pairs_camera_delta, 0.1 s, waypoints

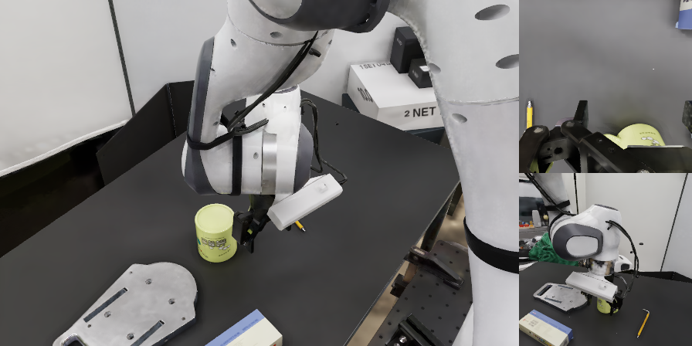R 16 128 947, -1 75 66, -78 40 -48, 88. Camera 851, 0 -74 -67

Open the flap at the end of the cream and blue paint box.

position x=+6 y=+6 z=+0 rotation rx=-0.4 ry=+23.2 rz=+19.7 grip=-1
